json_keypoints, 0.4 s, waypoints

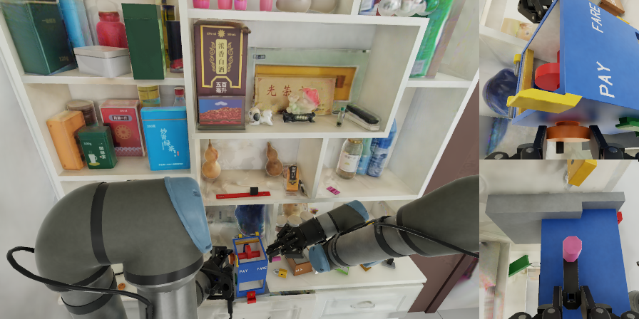R 484 -76 132, -8 88 -48, -100 -10 0, 20. L 459 71 131, 76 -50 -42, -51 -6 -86, 42. Camera -95 108 817, 86 -9 -50, -8 -100 3
{"right": {"points": [494.3, -180.9, 189.3, 504.0, -73.9, 132.2, 464.2, -77.8, 132.1]}, "left": {"points": [368.5, 130.8, 181.7, 443.5, 69.0, 104.8, 475.5, 72.8, 158.1]}}

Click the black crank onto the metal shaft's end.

{"right": {"points": [493.3, -176.3, 189.2, 493.1, -70.3, 132.0, 473.2, -72.3, 132.0]}, "left": {"points": [368.6, 130.7, 181.8, 453.8, 70.2, 121.9, 465.4, 71.5, 141.1]}}
